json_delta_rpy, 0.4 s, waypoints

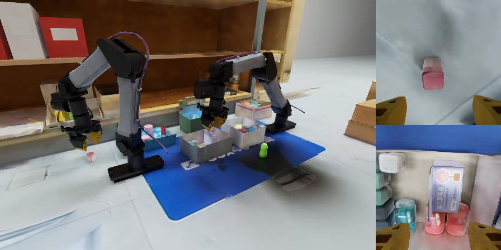R 5 57 110, 9 3 -99, 12 -99 -2, 46. L 162 542 73, 3 -4 -100, 71 -71 5, 53. Camera -624 524 449, 81 -44 -39, -48 -88 0

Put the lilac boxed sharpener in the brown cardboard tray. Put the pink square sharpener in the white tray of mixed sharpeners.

{"right": {"position": {"x": 12.2, "y": -6.6, "z": -0.8}, "rotation": {"roll": -1.8, "pitch": -2.3, "yaw": -2.9}}, "left": {"position": {"x": -1.5, "y": 4.9, "z": 1.7}, "rotation": {"roll": 1.9, "pitch": 1.3, "yaw": 0.5}}}
